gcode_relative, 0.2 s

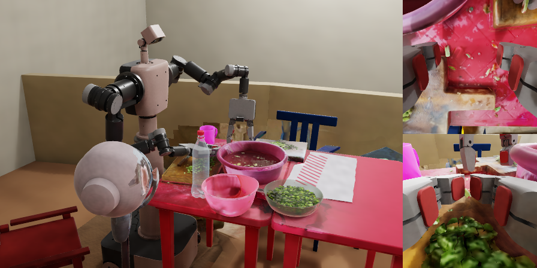R 391 90 57, 36 90 -25, 93 -38 -1, 13. L 486 172 61, 2 -23 -97, -100 2 -3, 106. Camera 957 -1736 844, -32 88 -34, 94 35 0

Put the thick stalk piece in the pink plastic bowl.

T1 G91 G1 X-7.2 Y-0.2 Z7.0 A0.0 B0.0 C0.0 S12.7
T2 G91 G1 X0.0 Y0.0 Z0.0 A0.0 B0.0 C0.0 S106.0
